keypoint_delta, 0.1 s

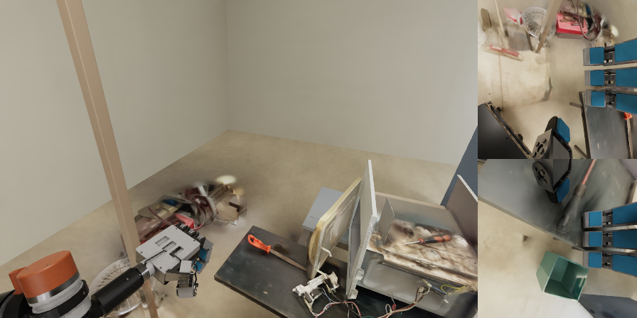R 699 659 187, -6 100 2, -64 -2 -77, 39, tips -99 -63 138, -102 -115 137, -75 -131 134, -48 -145 130. L -124 562 418, -9 99 5, 4 -5 100, 41, tips -100 64 136, -102 120 137, -74 133 135, -44 142 127. Base. Camera 675, 0 43 90, 100 -1 0

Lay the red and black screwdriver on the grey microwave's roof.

R499505501497499495506500505t500500500i502504498m502503498r502503498 L500500500t501500500i500500500m500499500r500499500 B500500500
